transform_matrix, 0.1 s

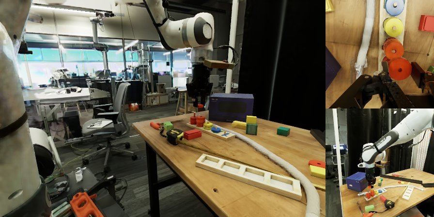R 618 118 109, -3 0 -100, -99 11 3, 36. Camera 63 -302 246, 62 75 -22, 76 -65 -3
matrix: -0.107 -0.994 -0.035 0.618 -0.994 0.107 0.002 0.118 0.002 0.035 -0.999 0.109; gripper: 0.036

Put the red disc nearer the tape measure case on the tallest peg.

matrix: -0.124 -0.992 -0.004 0.618 -0.992 0.124 -0.001 0.136 0.001 0.004 -1.000 0.098; gripper: 0.000
